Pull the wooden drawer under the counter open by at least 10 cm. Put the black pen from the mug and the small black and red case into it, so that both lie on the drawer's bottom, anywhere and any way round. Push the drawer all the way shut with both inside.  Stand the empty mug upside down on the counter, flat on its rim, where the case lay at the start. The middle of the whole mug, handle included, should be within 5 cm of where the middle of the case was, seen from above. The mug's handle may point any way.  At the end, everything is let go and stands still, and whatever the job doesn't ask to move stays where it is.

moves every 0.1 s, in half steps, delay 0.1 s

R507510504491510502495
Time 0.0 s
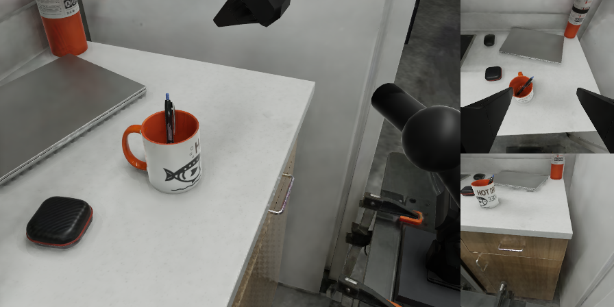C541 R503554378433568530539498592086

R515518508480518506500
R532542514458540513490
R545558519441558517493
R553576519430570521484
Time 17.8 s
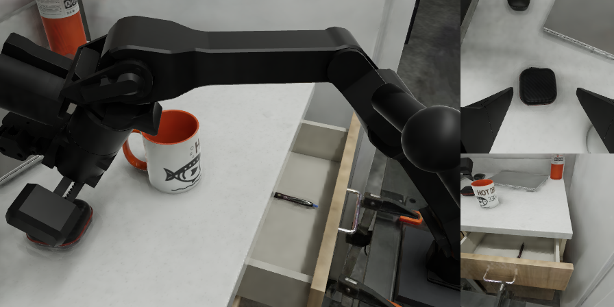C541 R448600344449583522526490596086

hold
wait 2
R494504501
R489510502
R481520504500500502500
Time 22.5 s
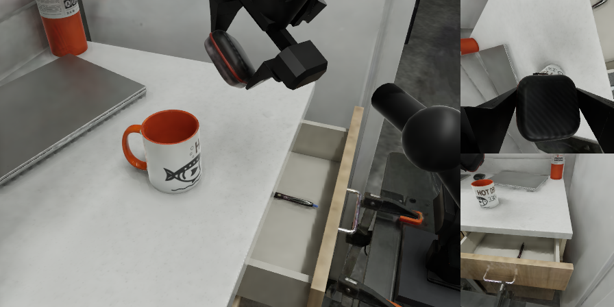C541 R506573374459588522546542422070

R582580501456574488490
R577590497459570484490
R574600491464568479490
R575606487467566476490
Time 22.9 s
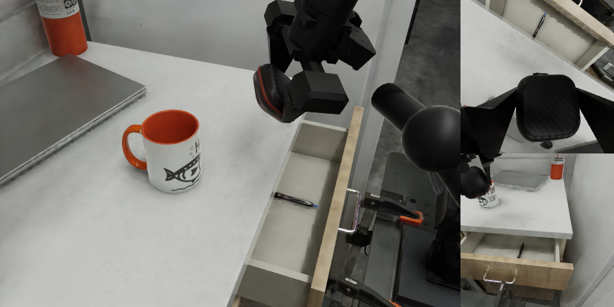C541 R522590374478597513503514401070

R574604480469560472490
R572602480472556471490
R547598484481536475490
R527598490487520476490
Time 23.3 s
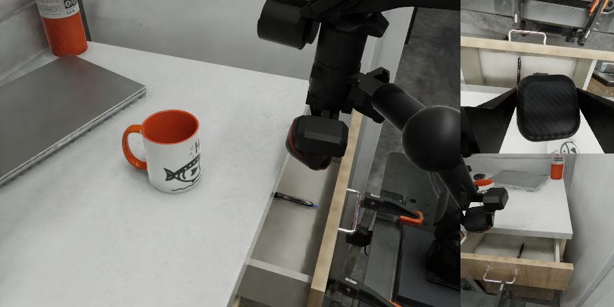C541 R535610370500600499466499406070

R505588497492506482490
R495580503495502486490
R491574504
R491576504500500500490
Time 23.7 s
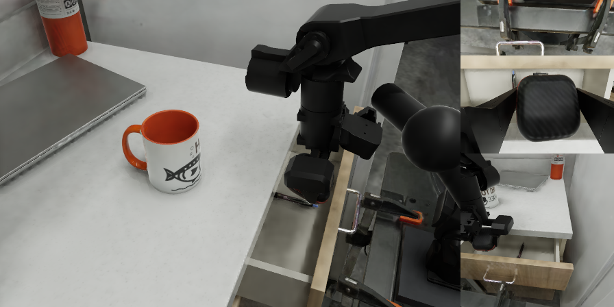C541 R535626370509600495464499407070

R496576501499500498490
R500576500497500493490
R502568499498500491490
R502558499498500491490
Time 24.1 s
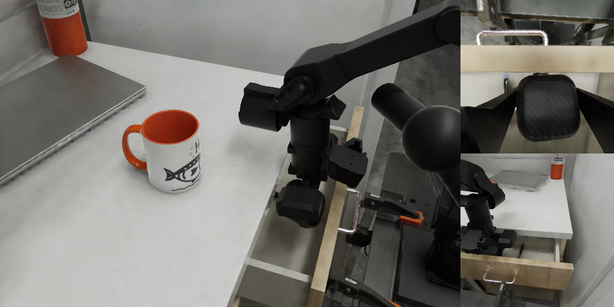C541 R535641370512599494465499406070

R502544499
R502534500
R502518500500500500516
R502506500500500500516
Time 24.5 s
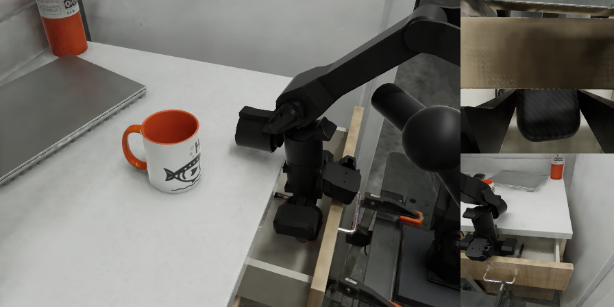C541 R534648370513599494465499406073

R502502499500500500512
hold
hold
hold
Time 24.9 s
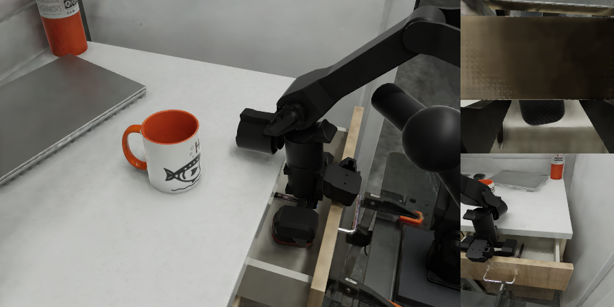C541 R535648370514599494464499407086

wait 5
R498488501
R498476501501500504500
R496446501504500511500
R498426501505500515500
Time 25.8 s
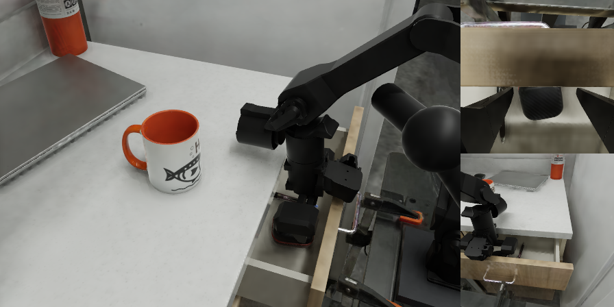C541 R534643371510599496464499407086

R502402500506500518500
R507392497508500518500
R539416484507500516500
R570446473505500515500
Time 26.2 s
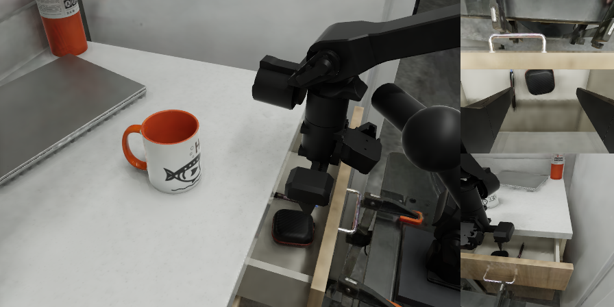C541 R537624369498600500464499407086

R581490472503500513500
R576518473504500511500
R545554482504500507500
R516578493504500507500
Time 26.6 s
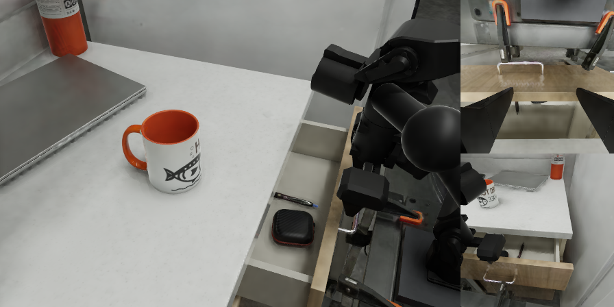C541 R551626364491600502465499406086

R498566501504500509500
R491542504504500511500
R485516505504500511500
R485504505504500511500
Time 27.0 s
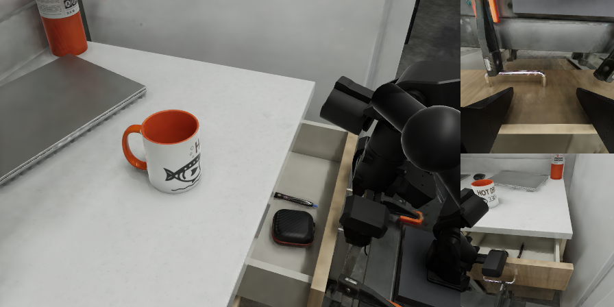C541 R550636365484599505464499407086

R480498508507500516500
R480500508506500518500
R473500510508500520500
R471500512509500523500
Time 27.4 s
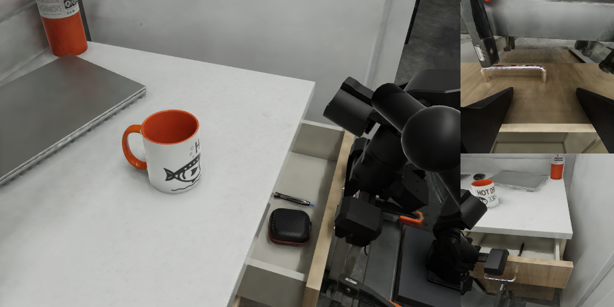C541 R546636366473596509464499407086

R466500513509498525500
R464502514509500525500
R462504514509500525500
R462504514509500525500
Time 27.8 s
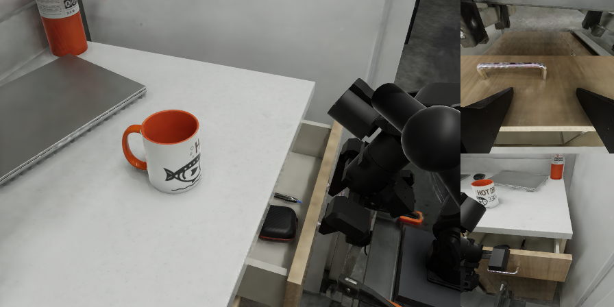C541 R539637369458589515465499406086

R461504516509500525500
R461504516509500523500
R462506514509500523500
R462504514509500523500
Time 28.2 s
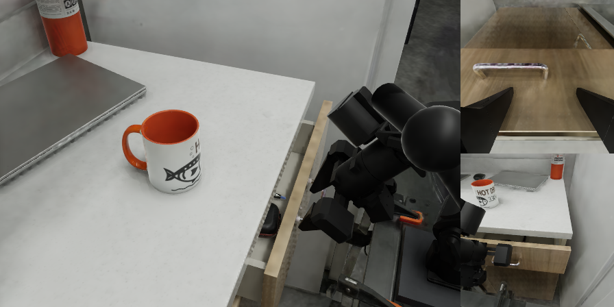C541 R531637372444580521465499406086

R464506514507500522500
R464506514508500520500
R464506512508500520500
R466504513508500520500
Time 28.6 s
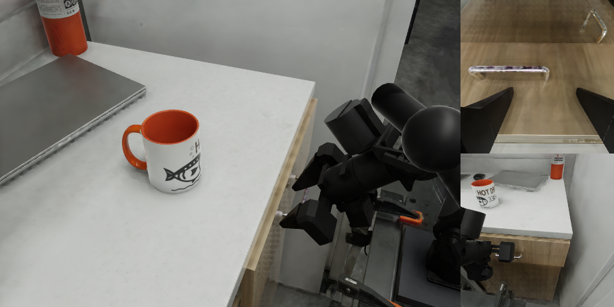C541 R524639374432569525465499406086

R473500510507500516500
R480498508505500514500
R484494507504500511500
R486490505502500509500
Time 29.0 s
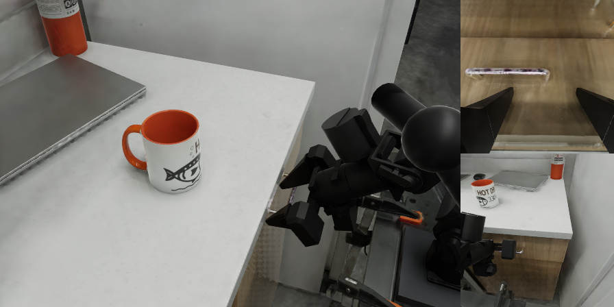C541 R520639376426562527465499406086

R487486503503500507500
R486482505503500507500
R490486506503500507500
R495490505
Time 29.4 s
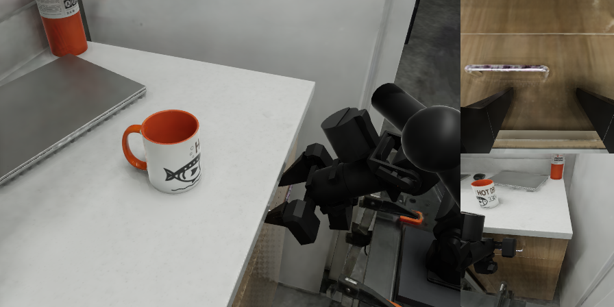C541 R518637376424559528465499406086

R496494501
R495494503
R497494503
R496494501
R497494503
R497494503
R502492500500500500500
R507492497
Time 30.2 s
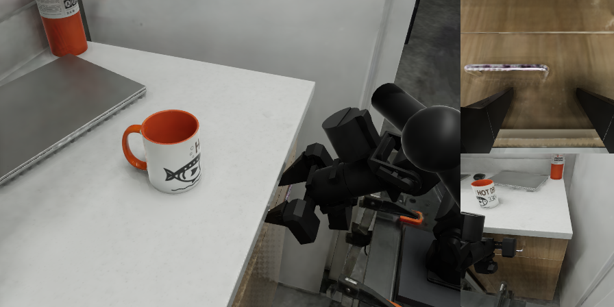C541 R518637376424559528465499406086

R522490493499500496500
R536490488498500491500
R536480486498500489500
R531468489498500491500
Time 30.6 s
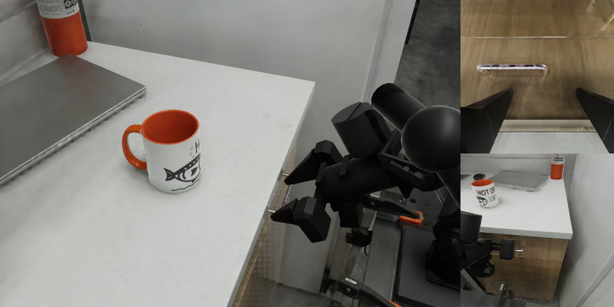C541 R524634374426562527465499406086

R525448491
R520438492497500495500
R508424492497498495500
R502418492497498493500
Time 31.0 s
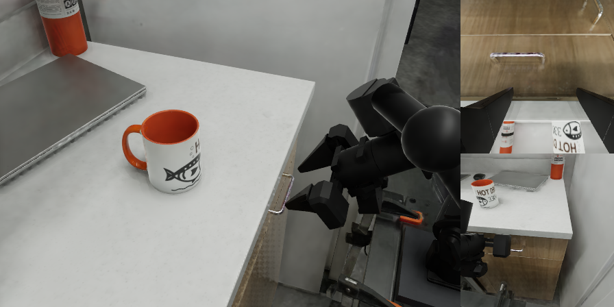C541 R527622373429566526465498406086

R479410491497496493500
R460404489498494491500
R435410489498492491500
R420420490498492491500
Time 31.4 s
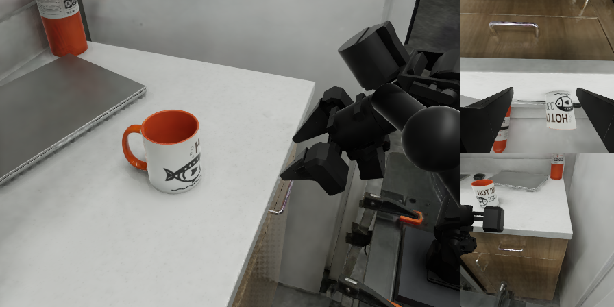C541 R520604371432570521469499405086

R408432489498492491500
R403438486499494494500
R397450484499494494500
R393460485499494494500
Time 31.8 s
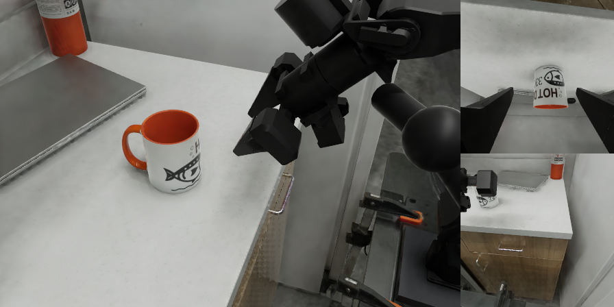C541 R500592368434573517474500403086

R434478493
R478494497
hold
hold
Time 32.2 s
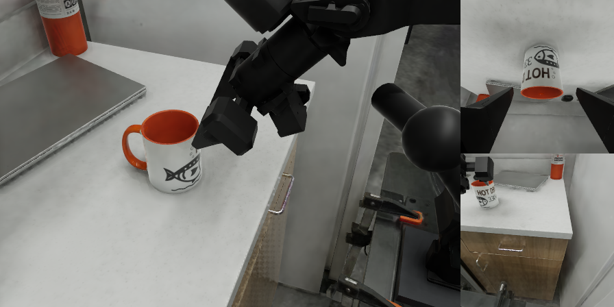C541 R492589367435575516476500403086

hold
R497504503501502504500
R495508503503500507500
R489514504504500517500
R486520505507500524500
R482526506508500528500
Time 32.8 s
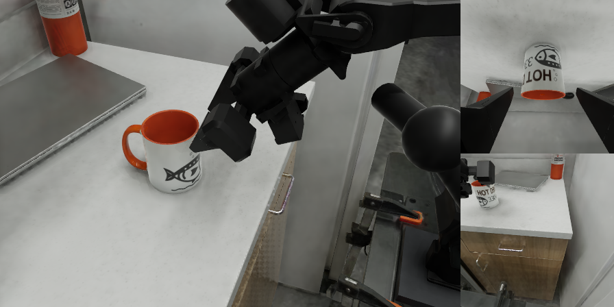C541 R490593368428567518476500403086

R482526506509500531500
R480526506508500528500
R478522507506500526500
R476518507506500520500
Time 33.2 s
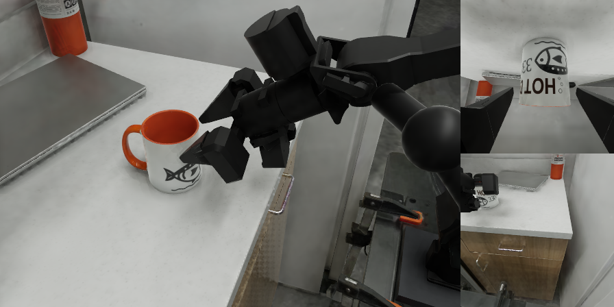C541 R486598369417551522475501403086

R474516506504500517500
R472512508503500513500
R471514510504500511500
R470512507504500511500
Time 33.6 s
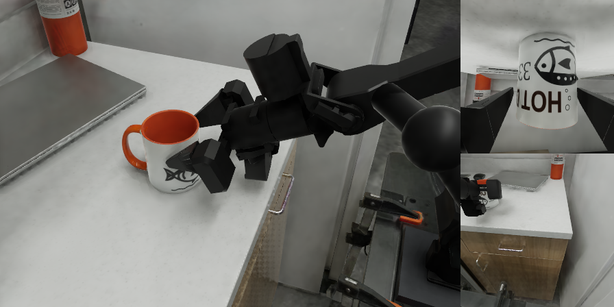C541 R480601371412542523475501403086

R472514508504500511500
R483508504503500507479
R493504503500500502479
R500500500500500500485
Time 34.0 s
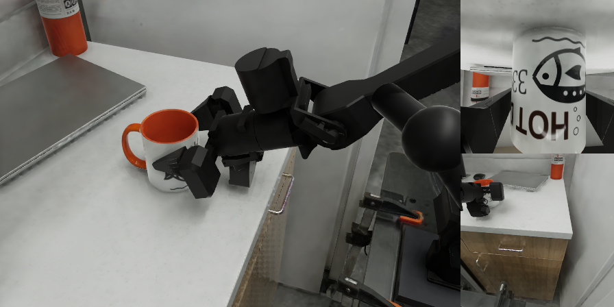C541 R477602372410536524475501403079

R500500500500500500486
R500502500500500500486
R500500500500500500486
R500496498
R498486500
R500472500
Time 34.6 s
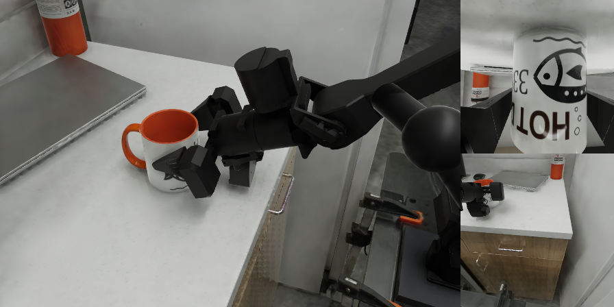C541 R477602372410538524475501403079

R500456500
R500466502
R498482501
R500494502
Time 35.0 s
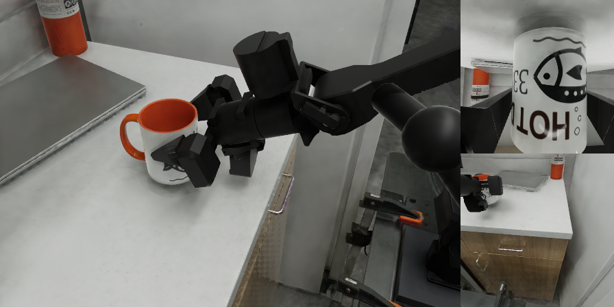C541 R477598372411538523475501403079

R500492500
R498494500
R498494500
R500494502
R500494500
hold
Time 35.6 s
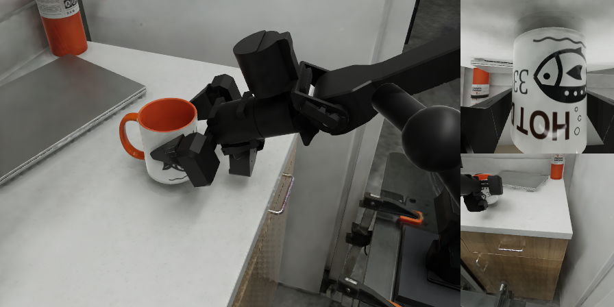C541 R477597372410537524475501403079

hold
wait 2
R493494496513494497490
R485490492528488494490
R472476481560474489490
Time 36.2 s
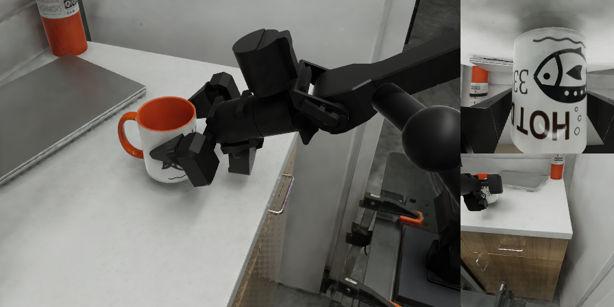C541 R475596371410537523479510403079

R463466473584464485490
R454466467598458484490
R450474466604458485490
R448486465606460488490
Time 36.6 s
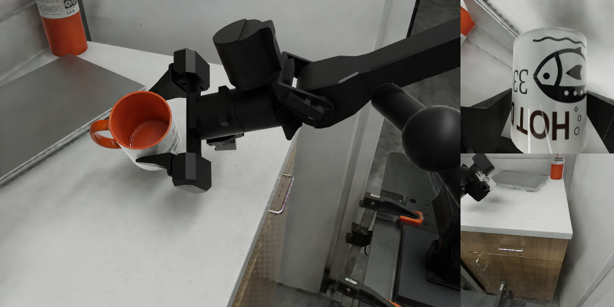C541 R467591364408534518510566426079

R447492465607460492490
R447498463606460494490
R447500461608462494490
R450500460610466497490
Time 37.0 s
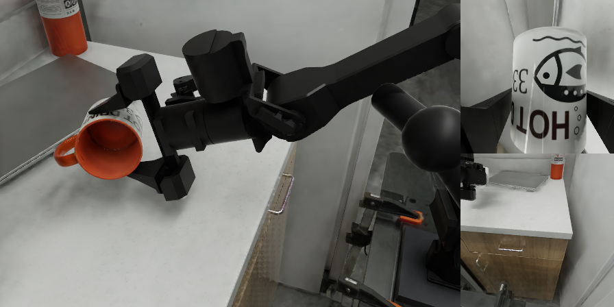C541 R456591357405528511528596496079

R452502460609468499490
R451510462610470503490
R451514462609472507490
R453526464610478511490
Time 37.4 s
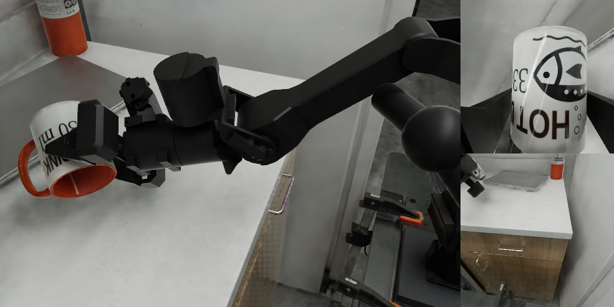C541 R446594350402520506519570569078

R454534469612480514490
R465540473599486515490
R474542480587492516490
R489534485551496512506
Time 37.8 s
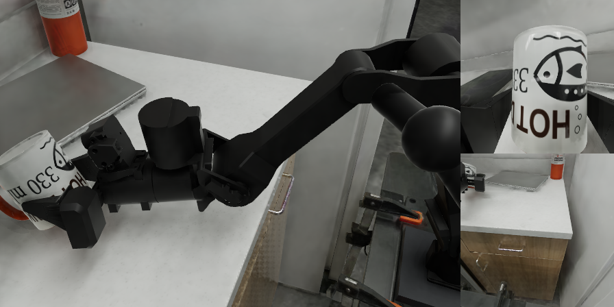C541 R439602345400508501502511599078

R499532494523498507500
R509524498504500501509
R512520501
R514514501501500496500
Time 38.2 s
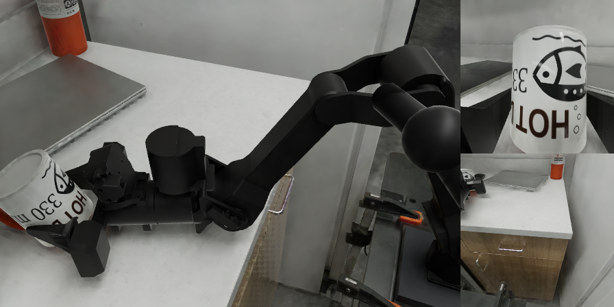C541 R440606344400505501501500600081

R515520499501500494500
R516520500500500492509
R516522502500500492500
R510520500499500494514
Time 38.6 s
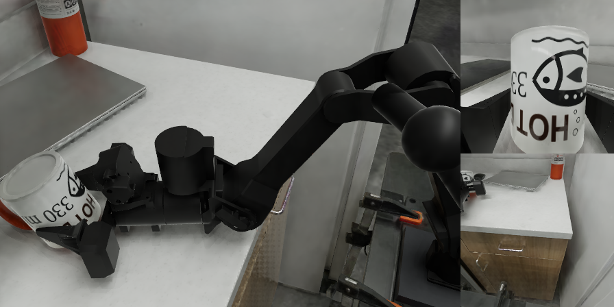C541 R443607344400507501501500600081

R504514499
R500508498
R500506500
R500504500
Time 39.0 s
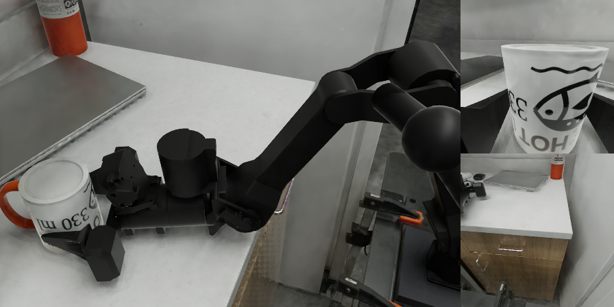C541 R443608344400508501501500600085

R500504500
R500504500
hold
R500504500
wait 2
R506498499
R512496501
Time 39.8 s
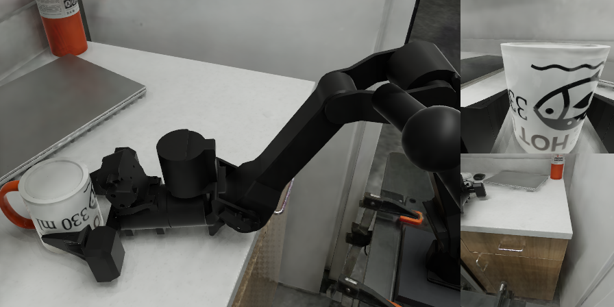C541 R444609344400509501501500600085

R527494500
R539488501
R549478501501500494500
R553472500500500490500
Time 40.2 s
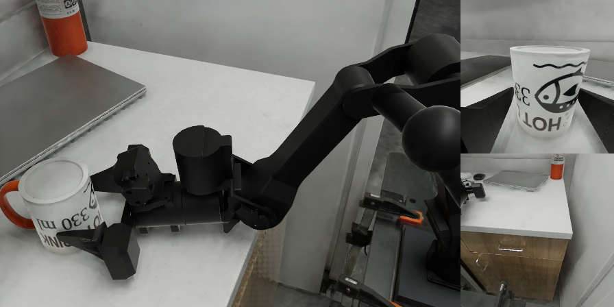C541 R451606344401510501501500600085

R558468499499500485500
R560466500500500484500
R537478500500500490500
R513492499
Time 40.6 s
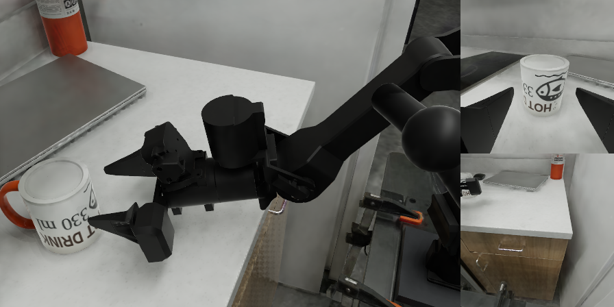C541 R461600344402520501501500600085

hold
hold
hold
hold
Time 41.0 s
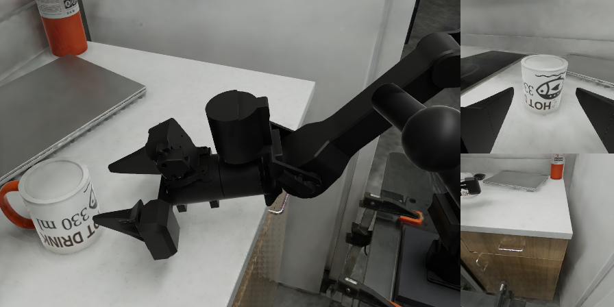C541 R461600344402519501501500600085

hold
hold
hold
hold
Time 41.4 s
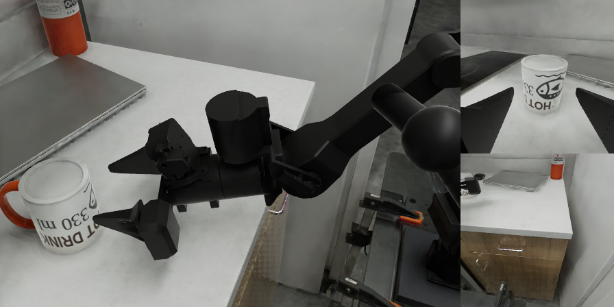C541 R461600344402519501501500600085

hold
hold
hold
hold
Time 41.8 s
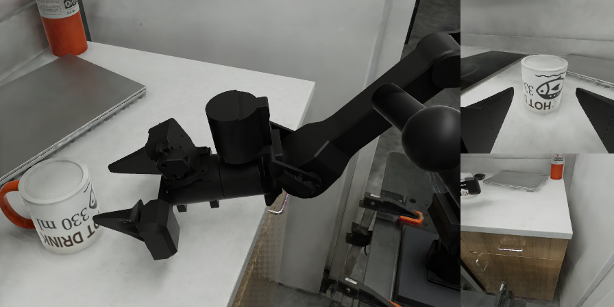C541 R461600344402519501501500600085

hold
hold
hold
hold
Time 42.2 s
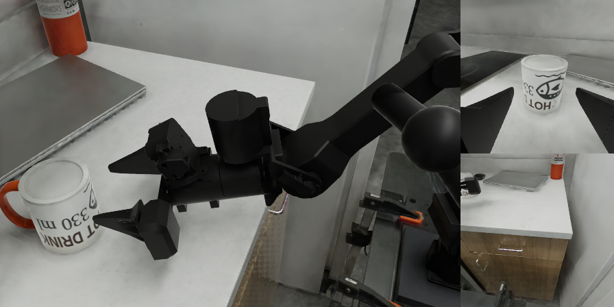C541 R461600344402519501501500600085

done
